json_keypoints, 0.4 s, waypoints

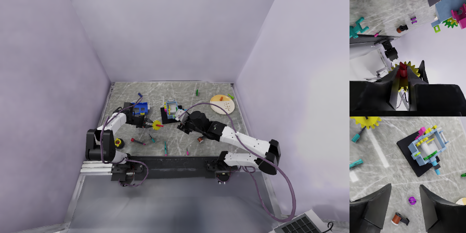R 213 -52 201, 56 62 -55, 83 -44 36, 55. L 231 134 149, 9 -80 -60, 88 -22 41, 13. Camera -196 22 937, 53 -3 -85, -2 -100 2
{"right": {"points": [145.4, -125.7, 266.9, 181.9, -35.4, 187.4, 244.1, -68.4, 214.2]}, "left": {"points": [220.9, 229.3, 220.7, 245.9, 130.1, 155.9, 216.4, 137.3, 142.1]}}

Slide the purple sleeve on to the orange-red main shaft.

{"right": {"points": [164.1, -169.4, 246.7, 183.4, -81.0, 159.4, 250.5, -107.7, 179.4]}, "left": {"points": [218.1, 230.0, 224.9, 238.8, 130.5, 160.3, 221.2, 134.4, 151.8]}}
